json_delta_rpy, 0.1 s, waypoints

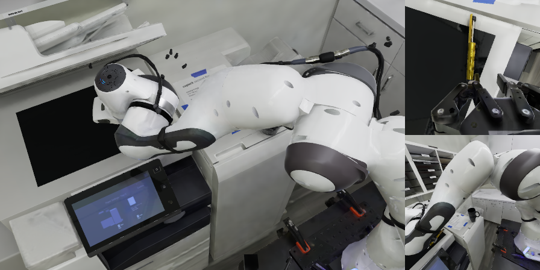R 624 348 72, 22 -19 -96, -95 -27 -16, 40. Camera -8 529 955, 49 -30 -82, -53 -85 0

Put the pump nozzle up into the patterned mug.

{"arm": {"position": {"x": 19.2, "y": 23.3, "z": 0.6}, "rotation": {"roll": -5.4, "pitch": -0.9, "yaw": -2.7}, "grip": 0.44}}
